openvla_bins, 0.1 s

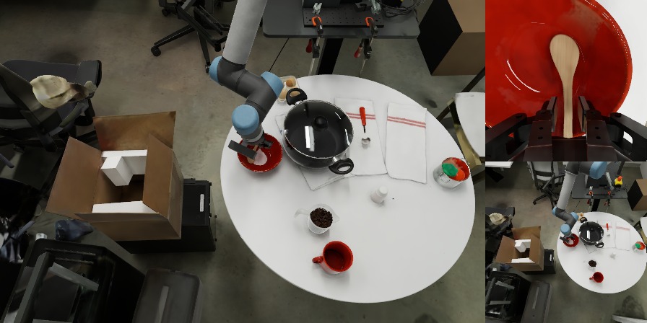R 53 -69 1231, 16 18 97, -87 -43 23, 24. Camera 1106, 0 -47 -88

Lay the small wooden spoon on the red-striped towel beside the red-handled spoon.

128 128 128 128 128 128 64
